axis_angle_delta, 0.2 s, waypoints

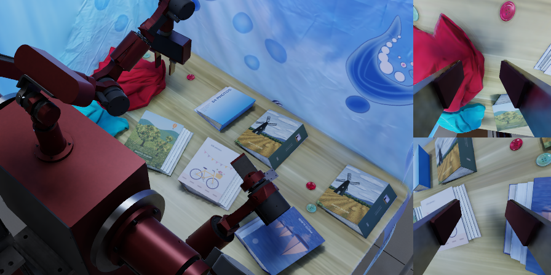R 414 -203 99, 48 21 -85, -17 -93 -32, 60. L 576 304 96, -5 6 -100, 14 -99 -6, 46. Camera -256 -593 1300, 46 40 -79, 65 -76 0

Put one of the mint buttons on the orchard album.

right position: 3.5 -4.8 -0.4; rotation: -0.37 0.75 -0.55 12.7; gripper: 4.8
left position: 2.4 5.9 -0.3; rotation: 0.26 -0.17 0.95 33.0; gripper: 4.5
